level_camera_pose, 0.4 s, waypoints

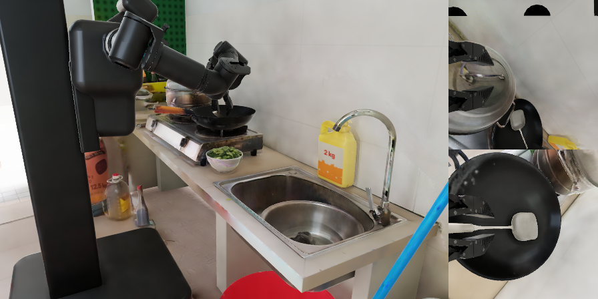R -7 313 1554, 11 86 50, 97 1 -23, 36. L -219 117 1901, 79 60 10, -14 34 -93, 44. Camera 709, 0 30 95, 100 0 0
R498578638511586550597501477036 L445529725579560510486534407044

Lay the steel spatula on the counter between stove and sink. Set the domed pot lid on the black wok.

R500587642511586549597500477024 L451535726579560508485533407020
